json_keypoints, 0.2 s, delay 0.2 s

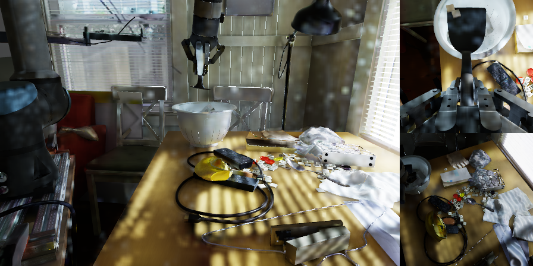R 496 64 311, 4 37 -93, 85 -50 -16, 18. Camera 165 -668 322, 40 88 -27, 91 -41 0
{"arm": {"points": [491.2, 19.1, 422.6, 480.5, 73.0, 314.3, 512.4, 54.2, 308.3]}}

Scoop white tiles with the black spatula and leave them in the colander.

{"arm": {"points": [505.2, 121.4, 440.4, 486.3, 146.1, 324.0, 499.8, 131.4, 320.5]}}
